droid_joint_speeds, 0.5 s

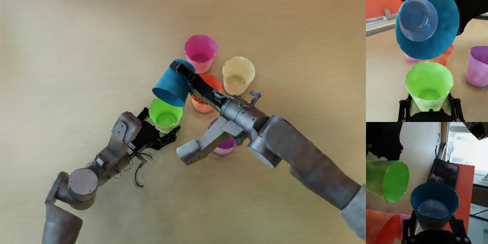R joints 33 47 -55 -100 -47 0 14, 539 -60 157, 73 61 -31, 15 30 94, 65. L joints -5 16 29 -87 -8 11 -23, 485 -16 32, 61 -73 -31, -77 -64 0, 65. Camera 106 -25 1071, 34 -3 -94, -9 -100 0

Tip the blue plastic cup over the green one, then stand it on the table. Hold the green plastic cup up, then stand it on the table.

[-0.24, -0.15, 0.33, -0.02, 0.91, 0.25, 0.10, 0.25, 0.00, 0.00, 0.00, 0.00, 0.00, 0.00, 0.00, 0.25]
